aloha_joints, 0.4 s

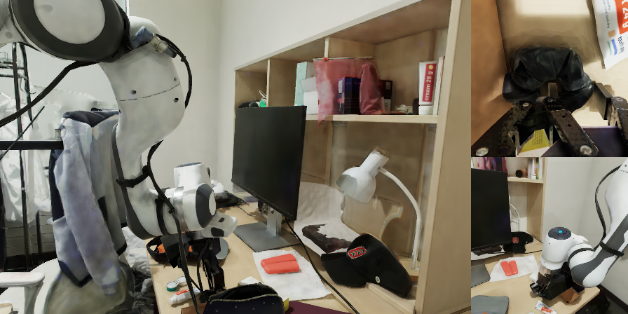R joints -11 37 17 -122 -55 164 65, 575 103 22, 20 -5 -98, 17 99 -1, 42. Camera 234 -495 472, 54 83 -14, 84 -55 2
[-0.194, 0.650, 0.304, -2.129, -0.953, 2.858, 1.132, 0.48]

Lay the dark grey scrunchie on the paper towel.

[-0.199, 0.658, 0.311, -2.122, -0.945, 2.858, 1.124, 0.00]
